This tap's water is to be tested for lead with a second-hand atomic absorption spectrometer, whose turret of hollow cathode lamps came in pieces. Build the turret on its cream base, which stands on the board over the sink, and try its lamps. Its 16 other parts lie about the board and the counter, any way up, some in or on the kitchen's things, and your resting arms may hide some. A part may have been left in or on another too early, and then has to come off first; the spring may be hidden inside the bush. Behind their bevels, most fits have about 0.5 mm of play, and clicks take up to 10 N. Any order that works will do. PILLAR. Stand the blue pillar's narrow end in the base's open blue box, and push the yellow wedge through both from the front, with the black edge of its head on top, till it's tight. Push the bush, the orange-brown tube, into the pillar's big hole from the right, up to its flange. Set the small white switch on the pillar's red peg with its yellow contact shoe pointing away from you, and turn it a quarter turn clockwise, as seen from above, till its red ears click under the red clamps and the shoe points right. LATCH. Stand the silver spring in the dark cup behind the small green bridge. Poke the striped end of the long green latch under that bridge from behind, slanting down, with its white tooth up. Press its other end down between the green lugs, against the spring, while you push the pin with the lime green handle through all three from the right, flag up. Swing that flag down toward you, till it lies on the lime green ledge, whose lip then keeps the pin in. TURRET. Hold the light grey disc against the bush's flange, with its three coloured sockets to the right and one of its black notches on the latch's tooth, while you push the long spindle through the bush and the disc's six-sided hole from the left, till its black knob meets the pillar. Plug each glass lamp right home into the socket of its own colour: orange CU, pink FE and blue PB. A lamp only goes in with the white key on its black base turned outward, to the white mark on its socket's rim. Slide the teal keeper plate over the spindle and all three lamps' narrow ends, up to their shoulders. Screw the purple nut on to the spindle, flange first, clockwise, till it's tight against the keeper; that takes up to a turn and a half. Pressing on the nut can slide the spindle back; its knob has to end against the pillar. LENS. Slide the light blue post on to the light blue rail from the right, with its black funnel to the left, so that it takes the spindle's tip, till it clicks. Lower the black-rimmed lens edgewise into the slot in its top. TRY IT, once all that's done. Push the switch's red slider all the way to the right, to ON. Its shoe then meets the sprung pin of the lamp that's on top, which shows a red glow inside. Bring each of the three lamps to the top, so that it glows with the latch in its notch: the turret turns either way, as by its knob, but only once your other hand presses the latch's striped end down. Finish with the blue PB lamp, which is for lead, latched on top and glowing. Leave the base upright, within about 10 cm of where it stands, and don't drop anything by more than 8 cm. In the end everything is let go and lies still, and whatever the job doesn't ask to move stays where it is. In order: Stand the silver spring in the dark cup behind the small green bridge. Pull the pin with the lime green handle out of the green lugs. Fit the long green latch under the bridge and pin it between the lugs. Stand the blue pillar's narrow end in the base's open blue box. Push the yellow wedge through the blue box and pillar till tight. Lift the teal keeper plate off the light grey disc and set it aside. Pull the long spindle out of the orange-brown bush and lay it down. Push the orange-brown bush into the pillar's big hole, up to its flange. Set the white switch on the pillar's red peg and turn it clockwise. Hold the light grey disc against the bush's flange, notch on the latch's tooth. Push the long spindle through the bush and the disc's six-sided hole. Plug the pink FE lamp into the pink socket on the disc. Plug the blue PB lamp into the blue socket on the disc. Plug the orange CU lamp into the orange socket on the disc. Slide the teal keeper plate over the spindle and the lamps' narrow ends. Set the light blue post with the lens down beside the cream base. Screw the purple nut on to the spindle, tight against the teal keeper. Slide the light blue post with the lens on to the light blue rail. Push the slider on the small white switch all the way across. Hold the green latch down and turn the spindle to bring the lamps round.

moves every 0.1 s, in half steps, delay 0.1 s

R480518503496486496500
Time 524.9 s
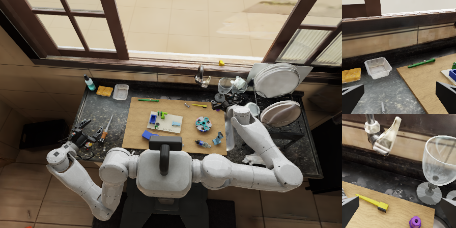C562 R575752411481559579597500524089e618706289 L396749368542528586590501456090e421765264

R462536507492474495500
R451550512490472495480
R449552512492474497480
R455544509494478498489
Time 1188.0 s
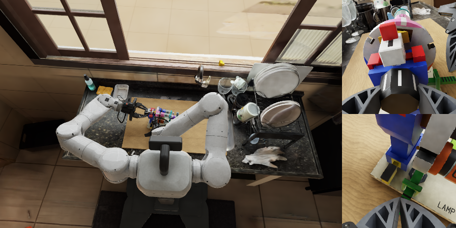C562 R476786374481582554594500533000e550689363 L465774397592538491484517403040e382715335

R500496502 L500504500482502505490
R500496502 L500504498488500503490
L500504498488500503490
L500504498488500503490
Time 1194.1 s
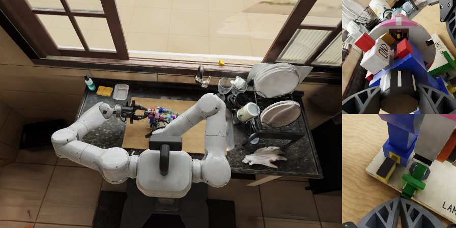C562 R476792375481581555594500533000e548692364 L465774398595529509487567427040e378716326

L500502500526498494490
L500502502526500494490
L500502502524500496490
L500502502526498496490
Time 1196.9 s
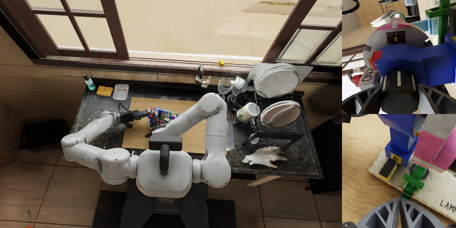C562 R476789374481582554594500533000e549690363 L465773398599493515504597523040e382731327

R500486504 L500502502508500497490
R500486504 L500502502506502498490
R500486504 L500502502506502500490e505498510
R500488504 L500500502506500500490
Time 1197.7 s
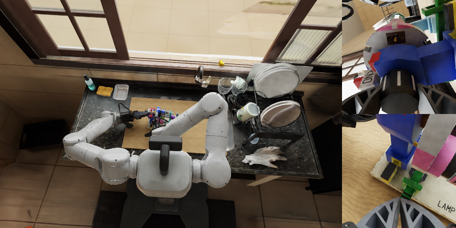C562 R476786374481582554594500533000e550689363 L465773397599490513506595531040e383732329

R500494504 L500500502522502496490
R500494504 L500500502514502497490
R500494504 L500500502510502499490
R500496502 L500500502510500499490
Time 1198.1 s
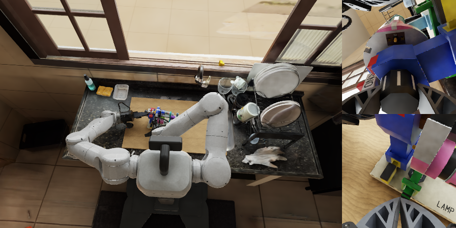C562 R476786374481582554594500533000e550688363 L465773397599487510508590543040e385733331

L500500502512500499490
L500500502512502499490
L500500502512502499490
L500500502512500499490
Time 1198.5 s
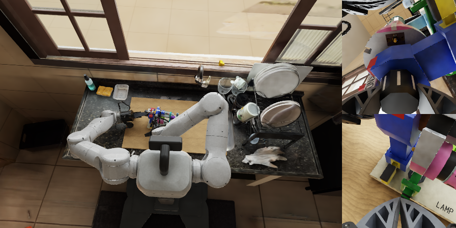C562 R476786374481581555594500533000e550688363 L465773397599485508509586550040e386734332

L500500502512500499490
L500500502512500497490
L500500502512500497490
L500500502512502499490
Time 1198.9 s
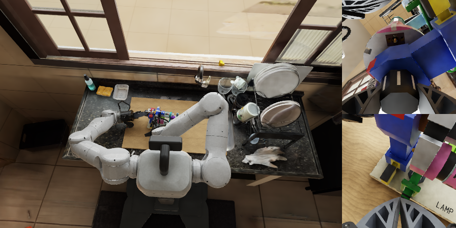C562 R476786374481581555594500533000e550688363 L465773397598484506510582557040e387735333

L500500502508502499490
hold
hold
hold
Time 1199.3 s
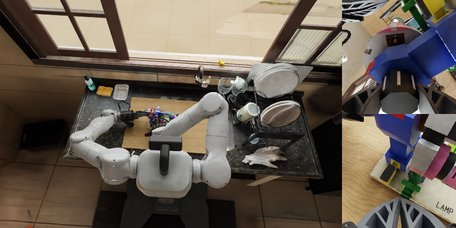C562 R476786374481581555594500533000e550688363 L465773397598483505511579560040e388736333

R501492492
R503486482
R504484476
R506484475
R505486482
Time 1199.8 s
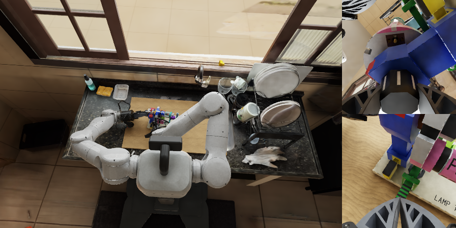C562 R477783371481581555594500533000e551687362 L465773397598483504511579560040e388736333

R511490489500496498500
R522492494498494498500
R528494496498492500500
R530494498500492500500
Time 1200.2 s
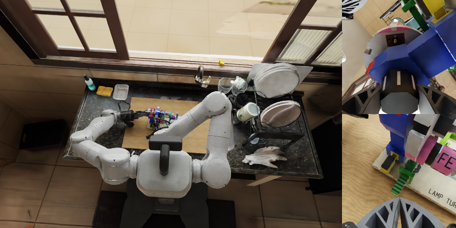C562 R480781369479582554593500536000e554684361 L465773397598483504511579560040e388736333

R532494496500492498500
R528494496498492498500
R526496498498492500500
R528498502500494500500
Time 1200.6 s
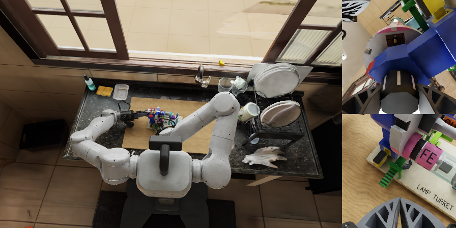C562 R485779368476582552591500542000e562681359 L465773397598483504511579560040e388736333

R532500502498494498500
R532498502498492498500
R530498504500492500500
R530498502498492500500
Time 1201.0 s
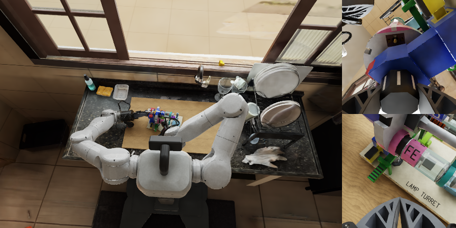C562 R491778369474582551588499547000e569679355 L465773397598483504511579560040e388736333

R526500500498494498500
R526498504500496500500 L500498502500500500515e499508492
R528498502498492500500 L500498502500500500515e499508492
R532498502498492498500 L500498502500498498513
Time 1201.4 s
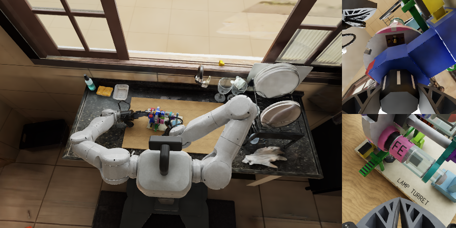C562 R496778369471582549586499551000e577677351 L465773398599484505510579560046e388737333

R532498504498494498500 L504498496
R530500502498494500500 L504498496
R530498502500494500500
R526500500498494500500
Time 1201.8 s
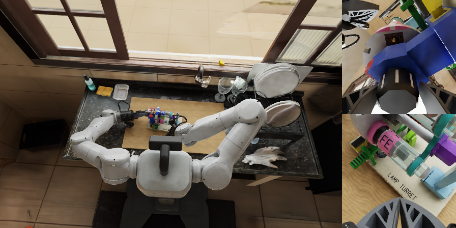C562 R502777370469583547583499556000e585675345 L465774398598483505510579560053e388737333

R526498500498494500500 L494498500
R530498502500494500500 L484498503
R530498504498492498500 L478498506
R520500501 L486498505
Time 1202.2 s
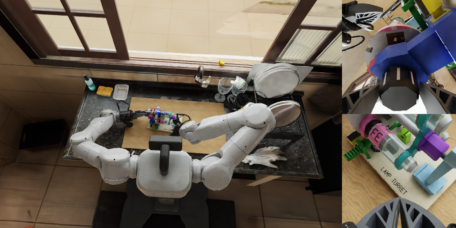C562 R507776371467584544579500561000e591675339 L463773398598483505511579560053e388737332

R506500502 L494498502
R500502498
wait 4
R512500499500498500500 L490494503
R524500500500494500500 L482488505
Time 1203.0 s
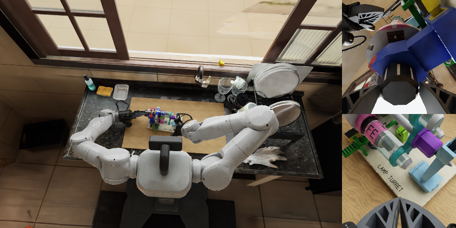C562 R509776371467584542578500562000e594674336 L462773398598483505511579560053e388737332

R530496506500494500500 L478486506
R532496506500494500500 L478486506
R530494506500494502500 L476486506
R522496504 L484490505
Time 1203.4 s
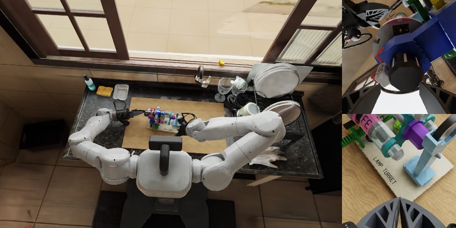C562 R514776371464584540574500567000e599675330 L458770399598483505511579560053e387736332

R523496506500498500500 L486490505
R526496504500494500500 L482488503
R531494508502494500500 L478486506502500502500
R529496506500496500500 L478488506
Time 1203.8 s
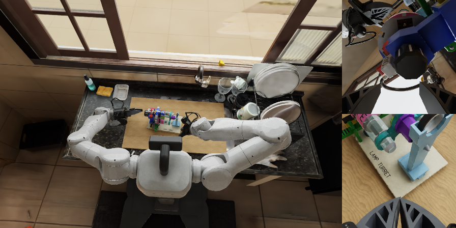C562 R519775371462584538571500570000e604676323 L454768400598483505511579560053e386735332

R525496506500496500500 L480488505
R521496507500496502500 L484492501
R520496505500496502500 L492498499
R520496505
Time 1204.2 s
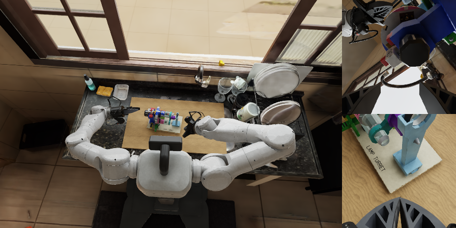C562 R523775372461585536568501573000e608678317 L451766401599485506509579561053e385734330

R519496507500498500500
R516498505500496500500
R516498505
R514498505500498500500
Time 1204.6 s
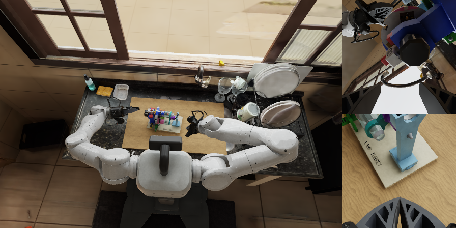C562 R527774372460585535566501575000e610680313 L451766401599484506509579561053e385735330

R510498505
R510498505502498500500
R510498503
R510498503500498500500
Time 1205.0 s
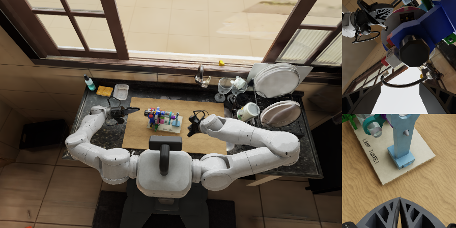C562 R529774372459585534565500576000e611681310 L451766400599484506509579561053e385735330

R508498503
R508498503
R508498503
R508498503500498500500
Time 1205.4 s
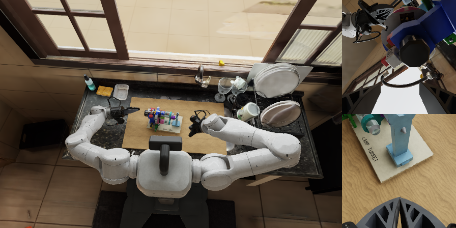C562 R530774373459585534564500577000e611681309 L451766400599484506509579561053e385735330

R508498503
R508498503
R508498503500498500500
R508498503
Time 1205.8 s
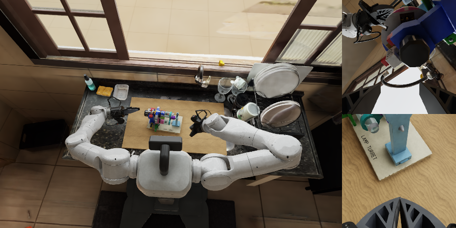C562 R532773373458585533562501578000e612682307 L451766400599484506509579561053e385735330

R510498503
R508500501
R504500502e498494500
Re496492502
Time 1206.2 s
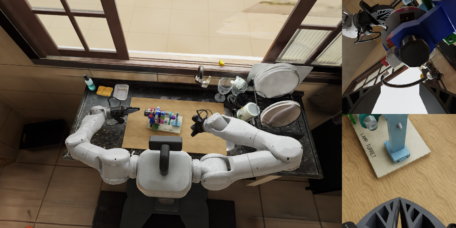C562 R533773373458585532562501578000e612682306 L451766400599484506509579561053e385735330

hold
hold
hold
hold
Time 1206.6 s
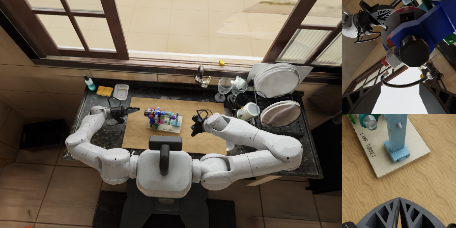C562 R533773373458585532562501578000e612681306 L451766400599484506509579561053e385735330

hold
hold
hold
hold
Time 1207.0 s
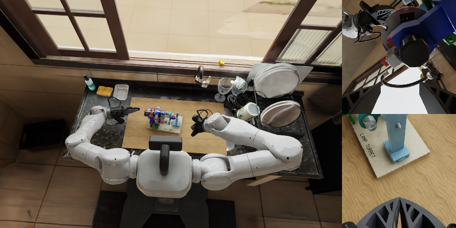C562 R533773373458585533562501578000e612681306 L451766400599484506509579561053e385735330

hold
hold
hold
hold
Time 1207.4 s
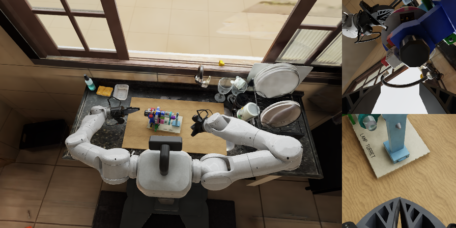C562 R533773373458585533562501578000e612681306 L451766400599484506509579561053e385735330

hold
hold
hold
hold
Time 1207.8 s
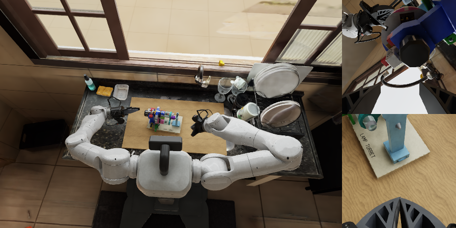C562 R533773373458585533562501578000e612681306 L451766400599484506509579561053e385735330

done
